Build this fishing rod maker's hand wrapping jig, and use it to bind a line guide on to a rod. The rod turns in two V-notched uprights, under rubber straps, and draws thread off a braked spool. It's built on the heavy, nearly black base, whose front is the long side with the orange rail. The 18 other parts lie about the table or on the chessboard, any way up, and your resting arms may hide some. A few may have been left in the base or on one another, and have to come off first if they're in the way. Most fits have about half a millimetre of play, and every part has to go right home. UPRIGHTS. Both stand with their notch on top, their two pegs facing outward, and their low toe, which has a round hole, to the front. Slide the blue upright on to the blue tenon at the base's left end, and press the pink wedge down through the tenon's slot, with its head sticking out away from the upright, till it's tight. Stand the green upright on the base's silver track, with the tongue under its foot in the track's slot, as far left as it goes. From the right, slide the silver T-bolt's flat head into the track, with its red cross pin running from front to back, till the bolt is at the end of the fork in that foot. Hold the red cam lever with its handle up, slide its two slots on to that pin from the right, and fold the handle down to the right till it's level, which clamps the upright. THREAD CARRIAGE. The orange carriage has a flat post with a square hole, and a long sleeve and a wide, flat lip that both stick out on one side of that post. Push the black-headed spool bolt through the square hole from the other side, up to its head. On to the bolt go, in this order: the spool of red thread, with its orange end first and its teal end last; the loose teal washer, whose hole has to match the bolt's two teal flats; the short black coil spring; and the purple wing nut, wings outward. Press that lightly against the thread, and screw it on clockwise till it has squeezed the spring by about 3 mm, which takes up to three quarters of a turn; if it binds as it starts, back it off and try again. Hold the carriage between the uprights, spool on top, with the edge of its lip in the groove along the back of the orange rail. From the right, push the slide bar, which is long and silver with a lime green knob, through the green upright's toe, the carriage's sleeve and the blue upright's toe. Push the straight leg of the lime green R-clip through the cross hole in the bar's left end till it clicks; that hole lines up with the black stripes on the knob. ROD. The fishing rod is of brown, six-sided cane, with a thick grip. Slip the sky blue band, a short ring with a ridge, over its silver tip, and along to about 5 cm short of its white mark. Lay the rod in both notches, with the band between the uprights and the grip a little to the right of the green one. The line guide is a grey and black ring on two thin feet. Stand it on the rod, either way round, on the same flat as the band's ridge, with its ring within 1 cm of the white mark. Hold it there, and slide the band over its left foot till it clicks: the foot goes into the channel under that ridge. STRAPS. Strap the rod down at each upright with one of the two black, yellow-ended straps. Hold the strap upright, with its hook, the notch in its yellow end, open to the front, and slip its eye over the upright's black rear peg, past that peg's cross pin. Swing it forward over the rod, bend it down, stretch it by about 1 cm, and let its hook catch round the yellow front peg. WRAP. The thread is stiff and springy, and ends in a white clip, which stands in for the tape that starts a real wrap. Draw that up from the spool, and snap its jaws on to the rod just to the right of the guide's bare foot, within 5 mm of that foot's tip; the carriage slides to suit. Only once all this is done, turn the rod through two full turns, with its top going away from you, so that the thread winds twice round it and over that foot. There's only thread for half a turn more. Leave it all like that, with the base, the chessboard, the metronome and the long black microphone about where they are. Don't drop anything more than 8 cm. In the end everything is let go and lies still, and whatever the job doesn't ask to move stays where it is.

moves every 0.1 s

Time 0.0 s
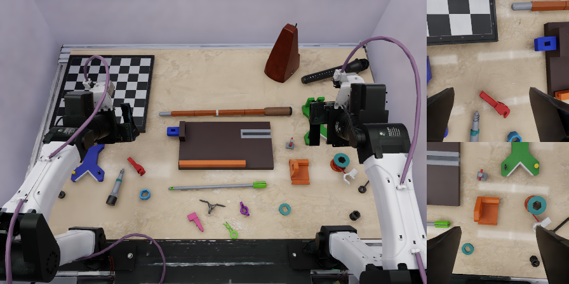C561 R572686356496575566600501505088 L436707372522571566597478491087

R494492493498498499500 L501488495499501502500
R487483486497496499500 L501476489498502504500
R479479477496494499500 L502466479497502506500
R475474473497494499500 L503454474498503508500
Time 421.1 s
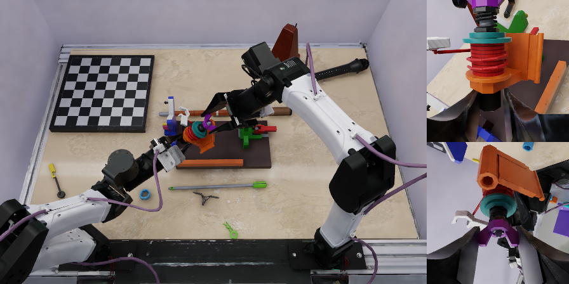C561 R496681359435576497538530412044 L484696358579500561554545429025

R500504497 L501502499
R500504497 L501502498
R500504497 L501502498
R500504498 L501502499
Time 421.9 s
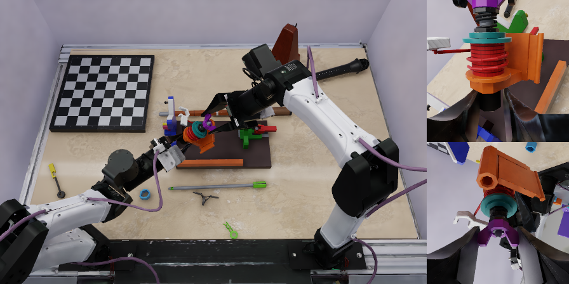C561 R496681359435576500535530411044 L484696358579500561554545429025

R500503498
R500503498
R500502498
R500502498
R500501498
R500501498
R500501498
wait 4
R500501498
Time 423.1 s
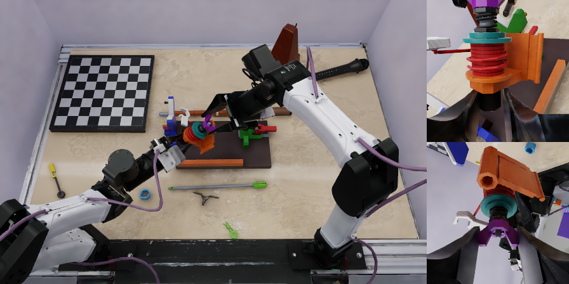C561 R496681359435576500535530411044 L484696358580501561554545429025

R500501498499499500524
R500501498499499500524
R500500499499499500520
R503497505 L495511504496496503490
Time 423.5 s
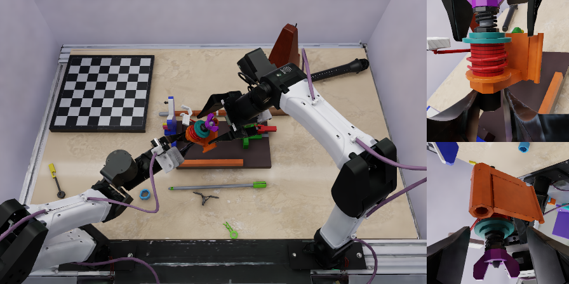C561 R494682356436577497539529412067 L486691356582494556552547429025

R504496507 L492519505494495505490
R503495507 L492520505493495505490
R503494507 L493520504493495505490
R504487505 L493518503494496505490
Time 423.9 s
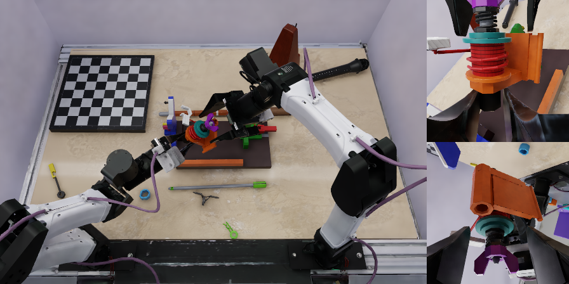C561 R496683357437577497537528411067 L486693357582497558553546428025

R506480503 L495514502495497504490
R510469502 L496509501497498502490
R514463499 L499504499
R515463497
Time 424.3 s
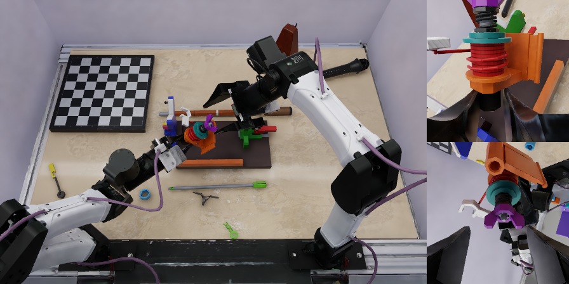C561 R499675359436577501536531412067 L485696357580502560553545428025

R515467494
R520486489495503496500
R525502485493507491500
R527520482492509489500
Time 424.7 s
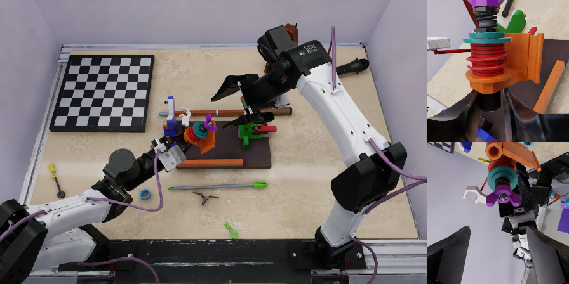C561 R503670359437578500535528411067 L485696357580501560553545428025

R529530481493510488500
R529535481495511489500
R527535485497511490500
R524536489500510491500
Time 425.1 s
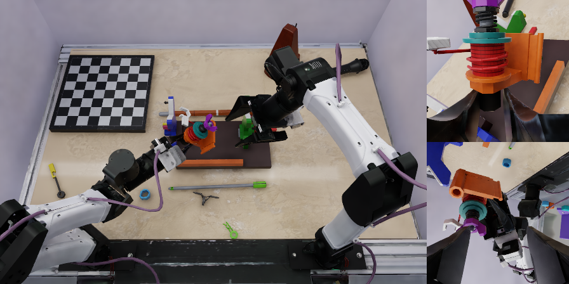C561 R512682352448585496530514406067 L485696357580501560554545428025

R522536493501510492500
R516525497502508494500
R517525498502508494480
R518527497502508494480
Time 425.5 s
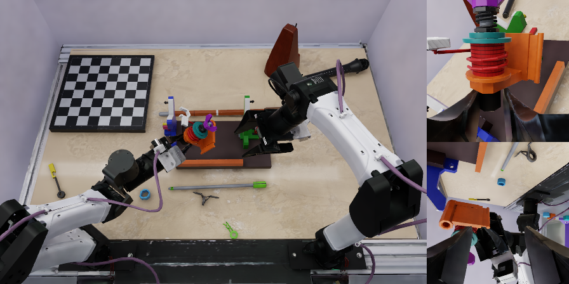C561 R518692349454589497525510404055 L485696357580500560554545429025

R523535492501509493485
R518526494501508494500
R518525495502508494500
R519527496502508493500
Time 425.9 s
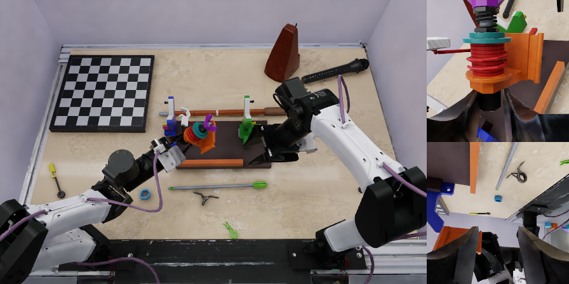C561 R523701346459591498520507402047 L485696357580500560554545429025

R524536492500510491500
R520527494500508493500
R519527495500508493500
R517526497501508493500
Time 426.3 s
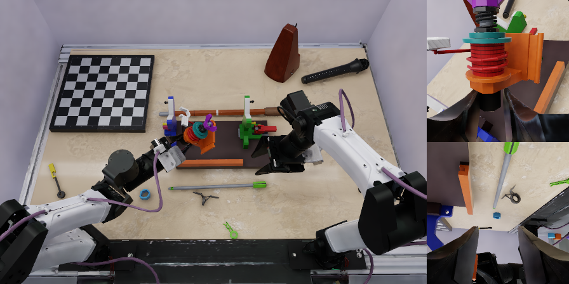C561 R529711343465594498515503401047 L485696357580500560554545429025

R518529494500509492500
R517526494500508492500
R514519497501507493500
R511516499502506494500
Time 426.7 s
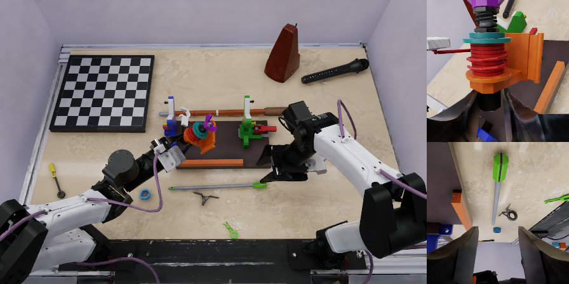C561 R532718341470595497510500401047 L485696357580500560554545429025

R508515499501506495500
R507514499501506495500
R506513498500506495500
R506513498500505495500
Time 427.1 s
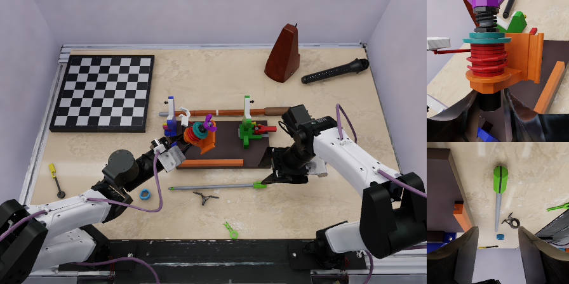C561 R534721341473596498506500400047 L485696357580500560554545429025

R506513497500504495500
R506514496499504495500
R505513496499504496500
R504511496499503496500
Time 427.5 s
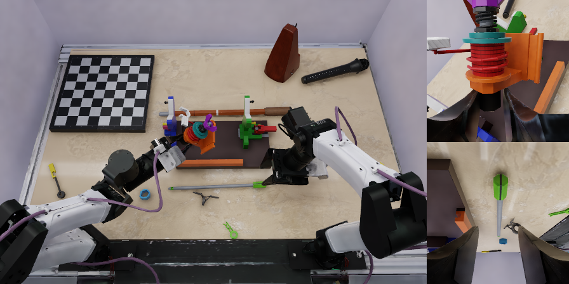C561 R535723341475597499504499400047 L485696357580500560554545429025

R503509496499502497500
R503507496500502497500
R503507495499502497500
R503507495499501497500
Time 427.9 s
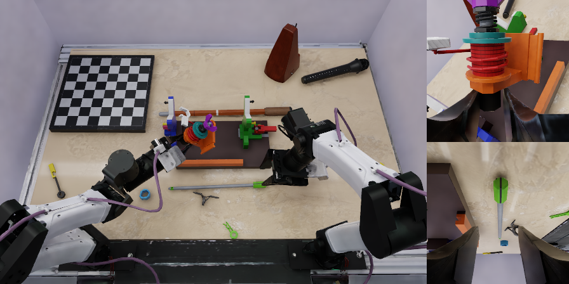C561 R535724341476597499503499400047 L485696357580500560554545429025

R502505496
R501502498
hold
hold
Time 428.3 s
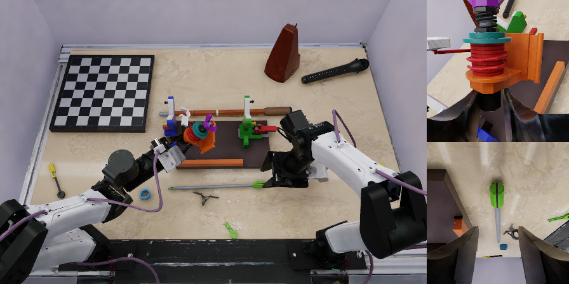C561 R535725340477597498502498400047 L485696357580500560554545429025

hold
hold
R498509500
R496518500
R496518500
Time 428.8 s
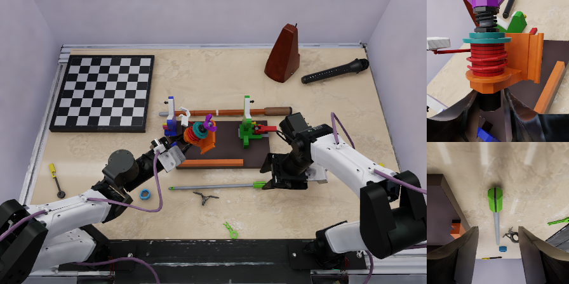C561 R535728339478597498503499400047 L485696357580500560554545429025

R495519503501501501500
R495518505
R495518505
R496517504
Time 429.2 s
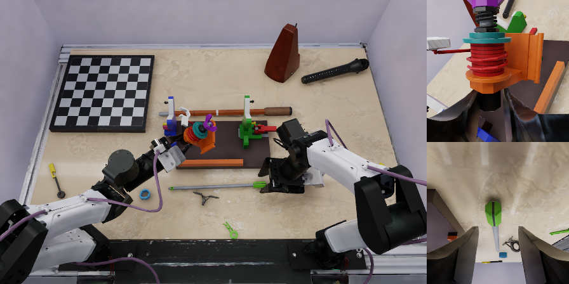C561 R534733339477597499502499400047 L485696357580500560554545429025

R496511505
R497510504
R497509503
R498511502
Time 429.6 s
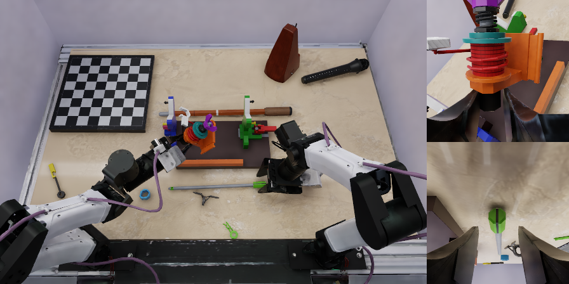C561 R533736340477597500502500400047 L485696357580500560554545429025

R498512501
R498511501
R498508501
R499505501
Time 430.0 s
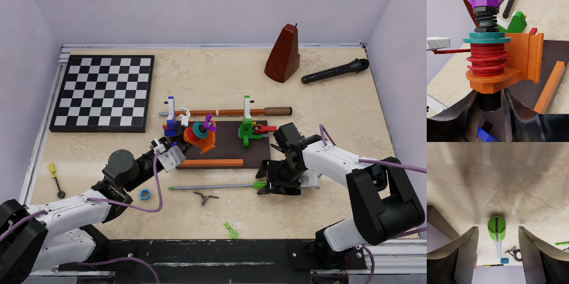C561 R533738340477597500502500400047 L485696357580500560554545429025

R499503501
R500503500
R500503499
R500504499
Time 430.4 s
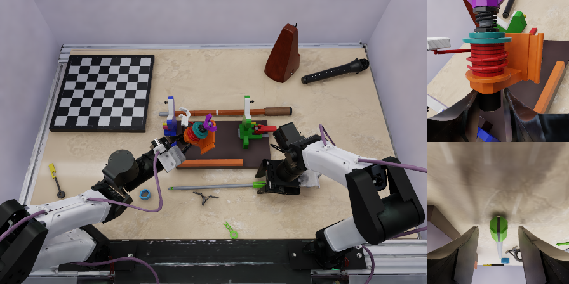C561 R533738341477597500502501400047 L485696357580500560554545429025

R500503499
R500502499
hold
hold
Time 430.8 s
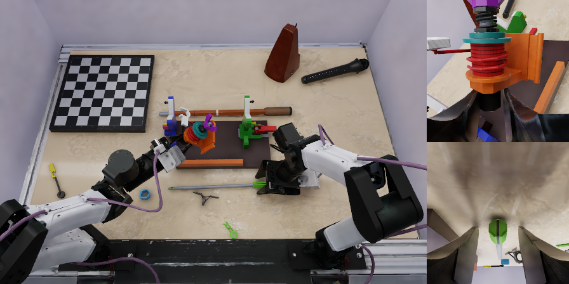C561 R533739341477597499502500400047 L485696357580500560554545429025

R500500500500500500462
R500500500500500500462
R500500500500500500473
R500500500500500500491
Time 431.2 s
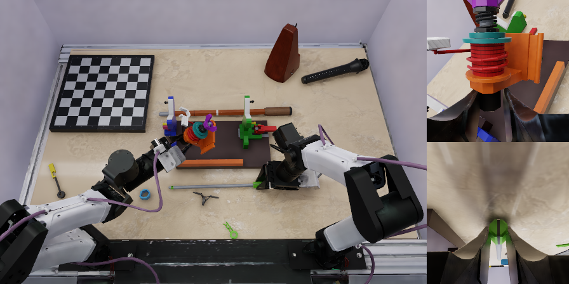C561 R533739341477597499502500400018 L485696357580500560554545429025

R500500500500500500491
R500500500500500500491
R500492500
R500485500
R500477501
R499470502
R498472505
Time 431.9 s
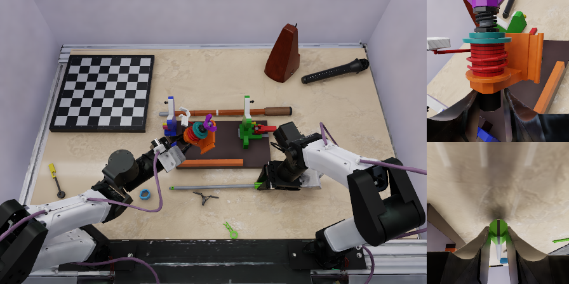C561 R533736340478597498501498400018 L485696357580500560554545429025

R497478506503500502490
R498485504
R498488504
R497488506
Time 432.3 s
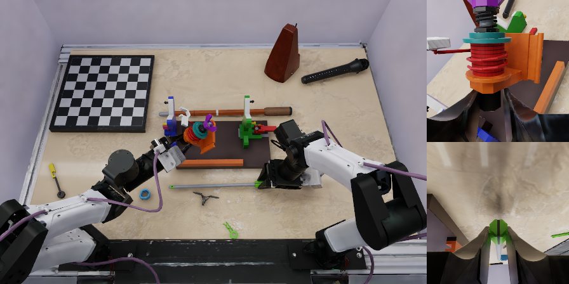C561 R534734339478598498501498400018 L485696357580500560554545429025

R497488506503500502490
R497488507503500501490
R497491506
R498495504
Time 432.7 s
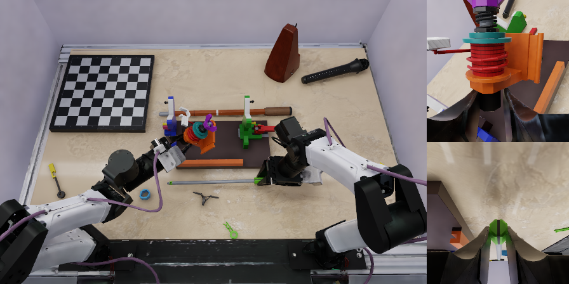C561 R533731341477597500501501400018 L485696357580500560554545429025

R499500500
hold
hold
hold
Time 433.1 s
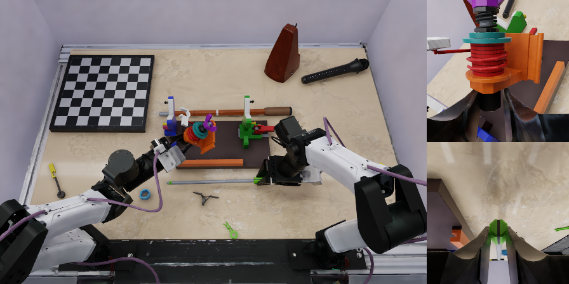C561 R533731341477597500501501400018 L485696357580500560554545428025

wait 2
L507495490500500506490
L515490480501500511490
L524489476501500518490
L527484482503499523490
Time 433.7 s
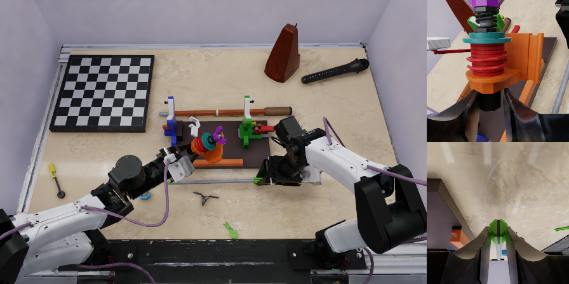C561 R533731341477597500501501400018 L489696350582508556547547425025

L524491498504496527490
L518504507503493531490
R506493488501500500490 L515516515502493533490
R511486477502500500490 L515521518502494534490
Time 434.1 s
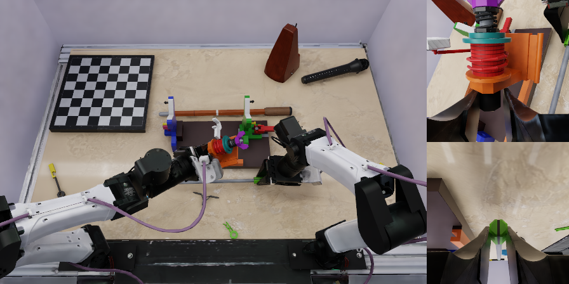C561 R533731341477597501501501400018 L499695348578526557535558426025

R523480473504500501490 L513518522503496530490
R534480471504500500490 L512513525504497526490
R540485473503500499490 L510509525505498522490
R544492481502498498490 L509511527505499520490
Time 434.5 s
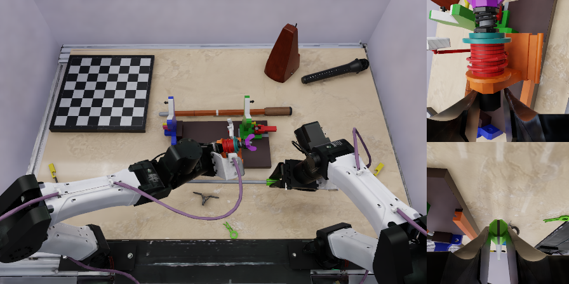C561 R542721336475596512497511401018 L503704354565548558518565426025

R545496487502496498490 L507514530505500519490
R545499494502495498490 L507517533504500519490
R530501493501493500490 L503510527504500514490
R526498499503491501490 L500507528504499511490
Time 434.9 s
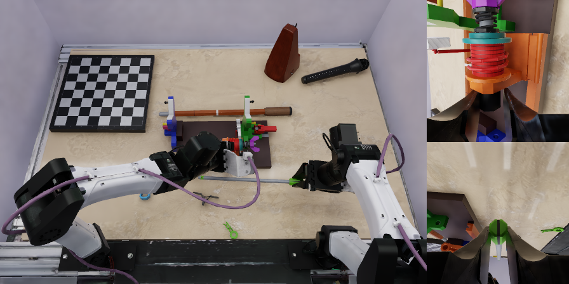C561 R556721335479597515494514401018 L506712360557559557505567426025

R526496506505491502490 L497506527505499509490
R534494514506493503490 L499508530505500508490
R526493514506494502490 L500505526504500506490
R524492518507492502490 L501498520504500503490
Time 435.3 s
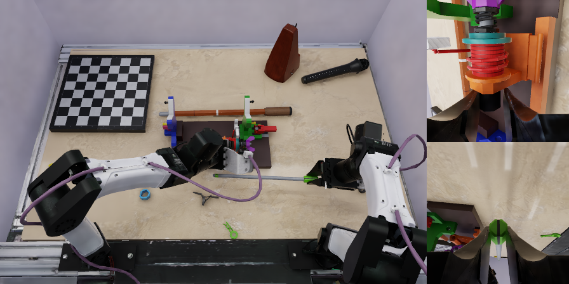C561 R566721338479596516494515401018 L504719364551564557500567426025

R525492521508492502490 L505487515505501500490
R533492527509494502490 L507483512505501499490
R527493523509495501490 L507484512505501498490
R526494525510494501490 L506485511504500498490
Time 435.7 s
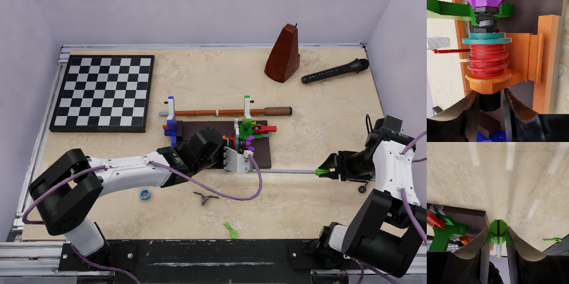C561 R574720343478596518496517402018 L504719365551564558498568426025

R527495527510494501490 L506486511504500498490
R535496533510496501490 L505487510503500498490
R528496528509497500490 L502492507
R526498530510496500490 L500498504
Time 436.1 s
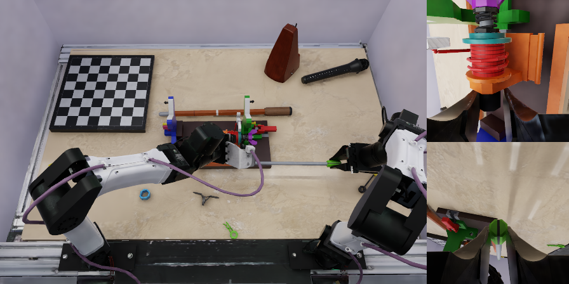C561 R584720350477595522498522402018 L505715368552561560500570429025

R526499532510496501490 L499502500
R533501537511497501490 L500503499
R527501531510498501490
R524504532510498500490
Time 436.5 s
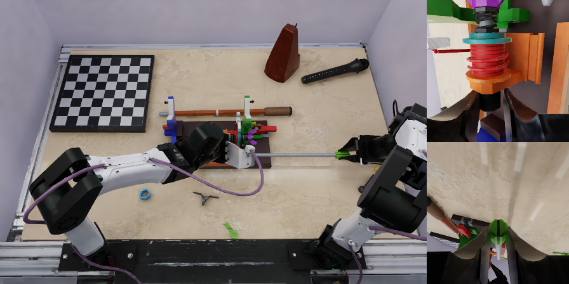C561 R591722358476594525499526403018 L505715368552561560499570429025

R520505533510498500490
R521508535510498500490
R521508533509498500490
R516503525508498500490
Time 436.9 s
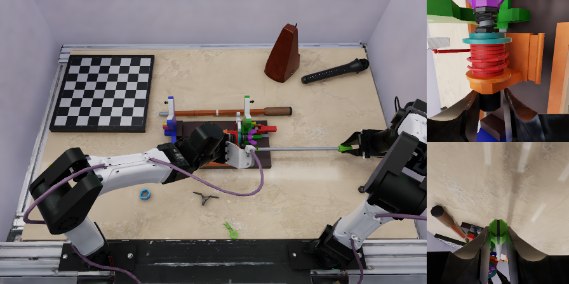C561 R596726365476593528500529404018 L505715368552561560499570429025

R513501523508499500490
R509501521508499500490
R508503519507499501490
R507503519506499501490
